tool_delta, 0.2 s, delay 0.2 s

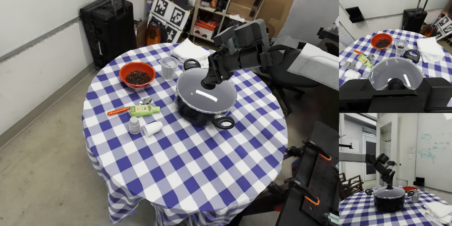R 201 416 478, -56 67 48, 65 0 76, 40. Camera 579, 9 80 59, 99 -11 0

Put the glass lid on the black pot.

R499501499500500500522
